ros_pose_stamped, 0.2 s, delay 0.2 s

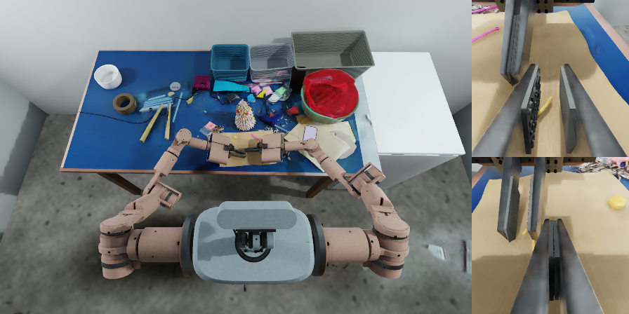R 482 -8 21, 9 91 -40, 100 -9 1, 0. L 458 17 19, -8 -91 -40, -100 9 0, 14. Camera -28 33 1186, 37 2 -93, 0 -100 -2
right_pose: {position: {x: 0.4821, y: -0.0077, z: 0.0205}, orientation: {x: -0.616, y: -0.567, z: -0.407, w: 0.366}}
right_gripper: {position: 0.0000}
left_pose: {position: {x: 0.4578, y: 0.0165, z: 0.0189}, orientation: {x: 0.564, y: -0.618, z: 0.371, w: 0.404}}
left_gripper: {position: 0.0136}

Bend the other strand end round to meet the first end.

left_pose: {position: {x: 0.4552, y: 0.0136, z: 0.0182}, orientation: {x: 0.563, y: -0.616, z: 0.371, w: 0.407}}
left_gripper: {position: 0.0140}
